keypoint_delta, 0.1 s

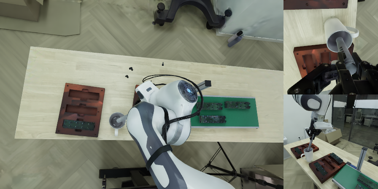R 95 744 64, -31 94 -12, -12 -16 -98, 22. Camera 1004, 18 96 20, 98 -18 0

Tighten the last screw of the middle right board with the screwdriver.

R511551500486493478492499520
